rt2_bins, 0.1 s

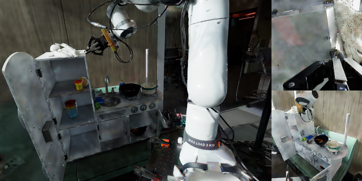R 681 -154 399, 74 52 -43, 35 24 90, 10. Camera 17 516 418, 42 -85 -31, -90 -43 -4

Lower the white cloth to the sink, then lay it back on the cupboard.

0 128 128 130 128 128 127 255
